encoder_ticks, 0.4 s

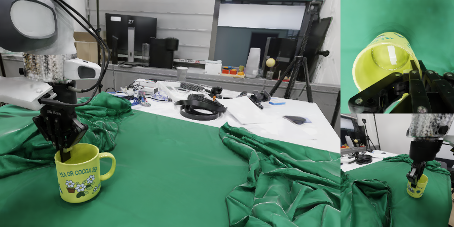R joints 9 8 3 -161 2 169 8, 363 74 91, -1 0 -100, -5 100 0, 6. Camera 88 -293 347, 86 38 -34, 42 -91 6
2150,2139,2080,219,2067,3972,2136,6

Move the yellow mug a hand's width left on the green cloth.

2153,2165,2081,221,2066,4002,2143,0
